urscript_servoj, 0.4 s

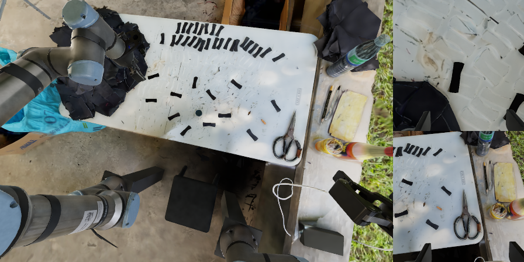R joints -72 -54 -113 -77 81 17, 377 -368 404, 45 -1 -89, -2 -100 0, 88. L joints -75 -107 -106 -57 89 62, 575 316 100, 2 -1 -100, -73 -68 -1, 87. Camera 358 -104 724, 6 16 -99, 30 -94 -13
servoj([-1.2583, -0.9489, -1.9672, -1.3499, 1.4174, 0.2885]) # right
rq_move(0) # right
servoj([-1.3146, -1.8588, -1.8448, -0.9884, 1.5590, 1.0776]) # left
rq_move(1) # left

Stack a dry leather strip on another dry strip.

servoj([-1.3282, -1.9090, -1.8256, -0.9790, 1.5737, 1.1137]) # left
